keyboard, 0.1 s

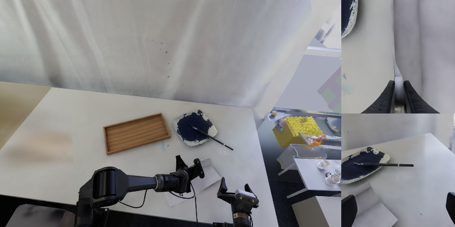R 305 766 231, 16 28 95, 97 15 -20, 100. L 95 825 311, 18 84 51, 31 45 -84, 8. Camera 922, 2 78 63, 100 -3 0

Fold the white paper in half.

L> d6 f8 s11 k1 l1 x8
